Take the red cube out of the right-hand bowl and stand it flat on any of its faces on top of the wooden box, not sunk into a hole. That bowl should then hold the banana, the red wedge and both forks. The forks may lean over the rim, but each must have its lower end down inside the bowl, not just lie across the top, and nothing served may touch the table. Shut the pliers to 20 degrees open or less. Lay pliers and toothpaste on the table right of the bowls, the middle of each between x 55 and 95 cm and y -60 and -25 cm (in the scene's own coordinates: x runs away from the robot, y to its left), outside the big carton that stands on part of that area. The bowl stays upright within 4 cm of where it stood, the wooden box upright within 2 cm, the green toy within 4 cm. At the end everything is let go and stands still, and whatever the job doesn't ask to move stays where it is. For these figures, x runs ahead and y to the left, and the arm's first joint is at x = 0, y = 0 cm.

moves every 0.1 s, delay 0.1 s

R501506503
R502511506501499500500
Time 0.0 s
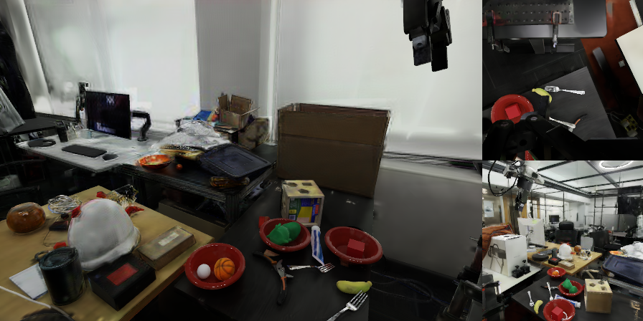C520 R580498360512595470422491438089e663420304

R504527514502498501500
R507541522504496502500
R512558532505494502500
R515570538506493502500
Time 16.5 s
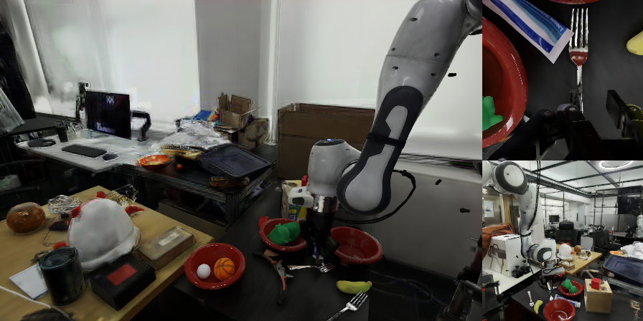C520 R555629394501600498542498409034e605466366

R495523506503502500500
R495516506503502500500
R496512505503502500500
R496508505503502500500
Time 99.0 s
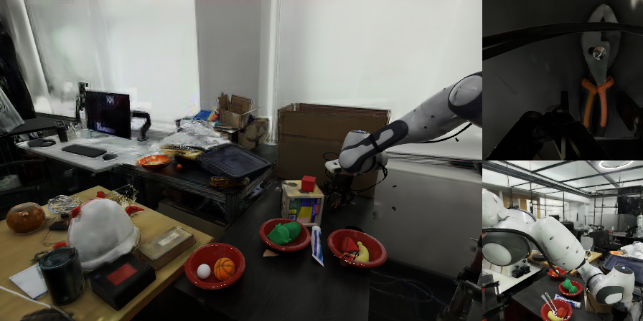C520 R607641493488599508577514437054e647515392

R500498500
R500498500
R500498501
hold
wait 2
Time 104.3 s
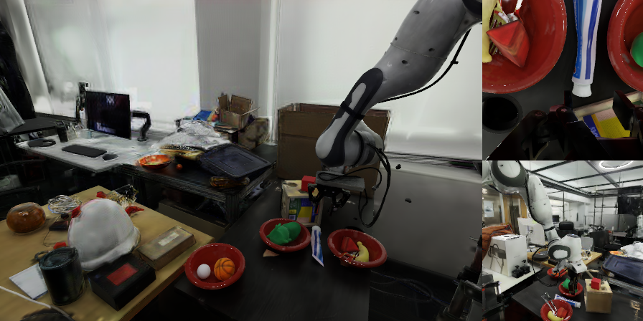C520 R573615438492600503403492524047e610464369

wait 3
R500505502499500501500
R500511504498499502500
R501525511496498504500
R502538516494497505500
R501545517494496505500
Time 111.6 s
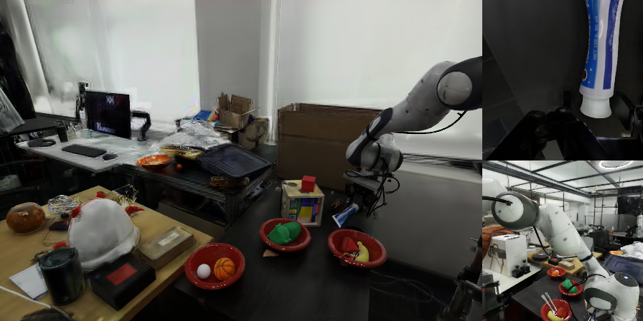C520 R627640485487599505434488574049e636501391

R497499499
R498499499
hold
hold
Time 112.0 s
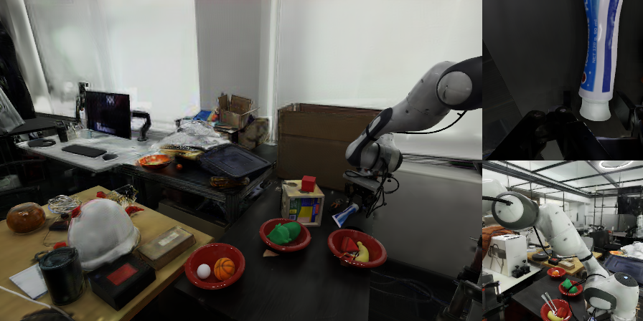C520 R626640485487599505434488574049e636500391

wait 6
R501492499
R502485499
R504465496
R507447491
R507433480
R506425469
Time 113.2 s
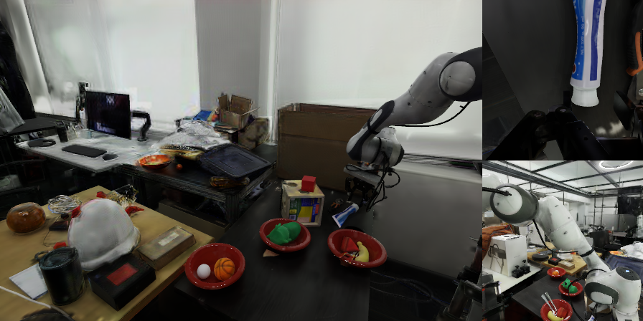C520 R627629487486599507435486575049e636491390

R504432462498498499500
R503441459498497498500
R503458463498497498500
R504471469498498498500
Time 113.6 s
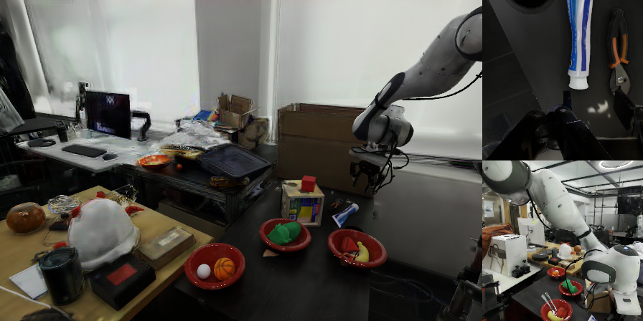C520 R626611481486599506435486575049e635474386

R505484477499498498500
R506493484
R506497490
R506499494
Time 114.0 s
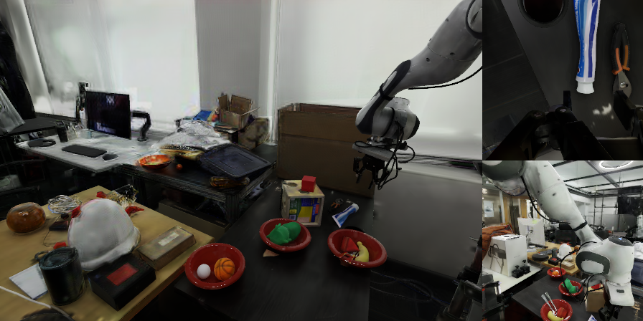C520 R627607476486599504436487575049e635467384

R505499496
R503498498
R501498499
R500498501
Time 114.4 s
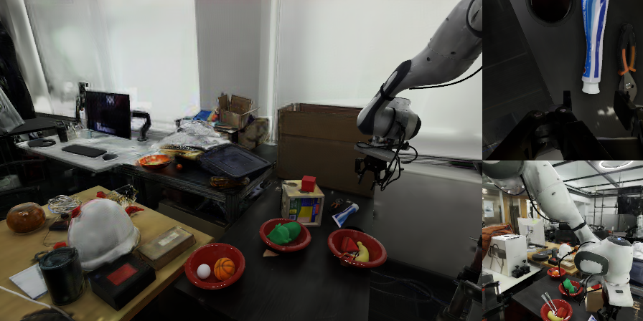C520 R628607475487599504434489574049e635467383

hold
hold
hold
hold
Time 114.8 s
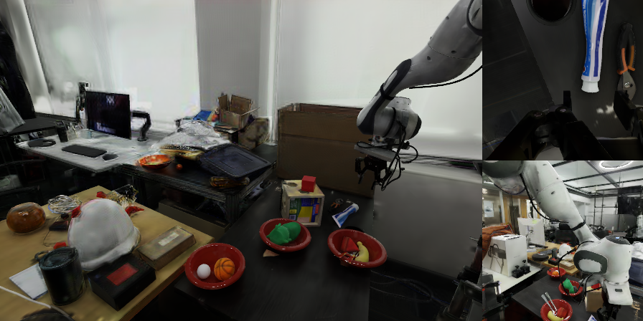C520 R628607475488599505434488574049e634466383

hold
hold
hold
hold
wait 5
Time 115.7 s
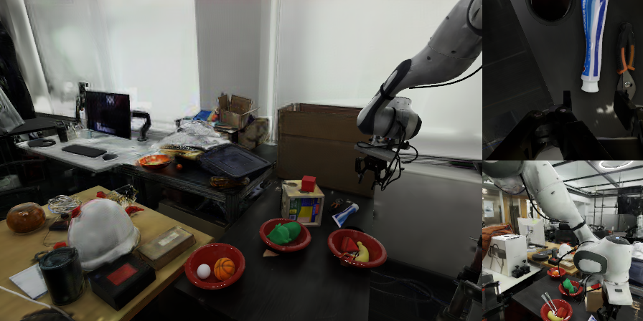C520 R628607475487599505434488574049e634466383

hold
hold
hold
hold
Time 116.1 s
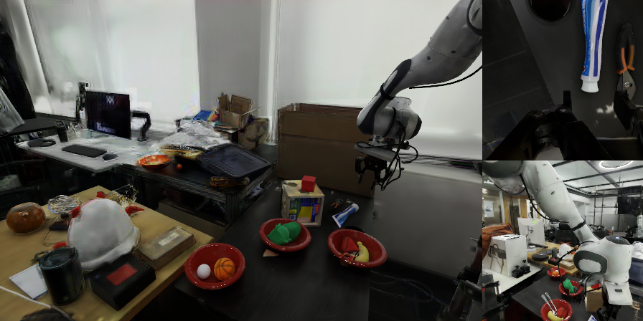C520 R628607475487599505434488574049e634466383

done
